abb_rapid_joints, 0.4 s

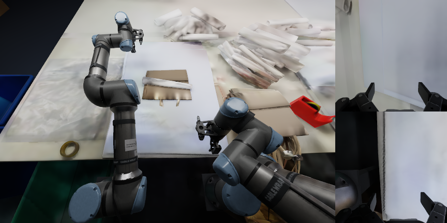R joints -50 -57 -145 -74 95 -50, 226 -236 99, -14 0 -99, 99 -2 -14, 88. L joints -85 -163 -17 -61 88 95, 1023 227 108, 48 0 -88, -88 2 -48, 87. Camera 74 -7 751, 47 -2 -88, -3 -100 1
T_ROB_R: MoveAbsJ [-50.5,-56.9,-145.2,-73.9,94.9,-49.9], vmax, fine, tool0;
T_ROB_R: g_MoveTo 87.6;
T_ROB_L: MoveAbsJ [-84.7,-162.6,-17.5,-61.3,87.6,95.4], vmax, fine, tool0;
T_ROB_L: g_MoveTo 86.9;

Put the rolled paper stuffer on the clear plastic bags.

T_ROB_L: MoveAbsJ [-84.6,-162.2,-17.6,-61.4,87.6,95.5], vmax, fine, tool0;
T_ROB_L: g_MoveTo 87.2;
